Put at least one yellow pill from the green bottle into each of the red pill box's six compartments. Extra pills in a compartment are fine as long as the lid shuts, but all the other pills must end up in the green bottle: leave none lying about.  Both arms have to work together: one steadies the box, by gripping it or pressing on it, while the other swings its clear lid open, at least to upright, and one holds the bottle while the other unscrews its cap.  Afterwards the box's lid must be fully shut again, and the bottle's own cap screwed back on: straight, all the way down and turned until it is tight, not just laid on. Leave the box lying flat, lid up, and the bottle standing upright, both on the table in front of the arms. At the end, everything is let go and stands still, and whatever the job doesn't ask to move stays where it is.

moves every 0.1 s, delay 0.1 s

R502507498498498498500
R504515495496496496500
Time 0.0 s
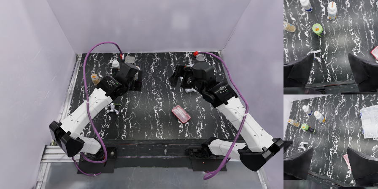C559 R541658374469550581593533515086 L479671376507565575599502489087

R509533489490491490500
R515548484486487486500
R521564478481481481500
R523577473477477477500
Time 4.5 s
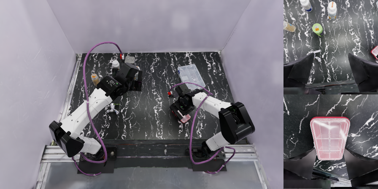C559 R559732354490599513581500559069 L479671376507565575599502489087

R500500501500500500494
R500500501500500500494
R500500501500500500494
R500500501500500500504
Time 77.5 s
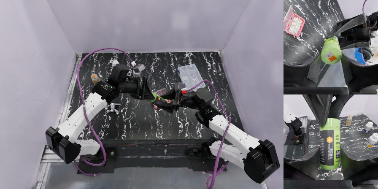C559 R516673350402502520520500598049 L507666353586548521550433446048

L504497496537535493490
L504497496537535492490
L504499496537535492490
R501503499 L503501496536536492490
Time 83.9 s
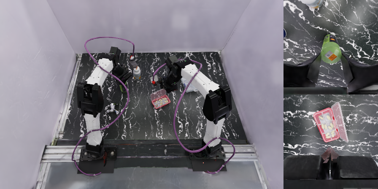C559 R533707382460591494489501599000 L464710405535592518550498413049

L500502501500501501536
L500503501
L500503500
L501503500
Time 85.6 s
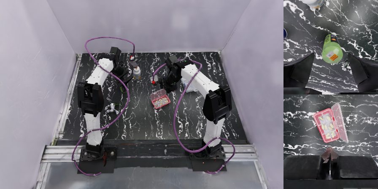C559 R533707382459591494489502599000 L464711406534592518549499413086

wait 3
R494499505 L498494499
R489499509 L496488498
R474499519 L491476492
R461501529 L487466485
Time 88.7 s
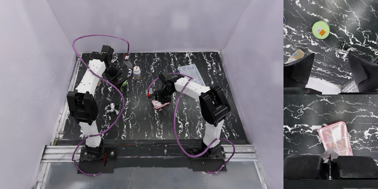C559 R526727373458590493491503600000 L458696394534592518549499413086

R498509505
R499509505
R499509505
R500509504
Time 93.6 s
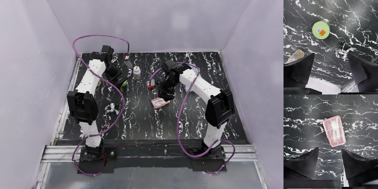C559 R528706375458591494490501599059 L458697394534592518549499413086

hold
hold
hold
hold
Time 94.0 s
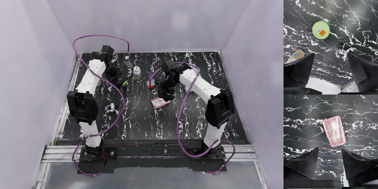C559 R528706375458591494490501599059 L458697394534592518549499413086

done
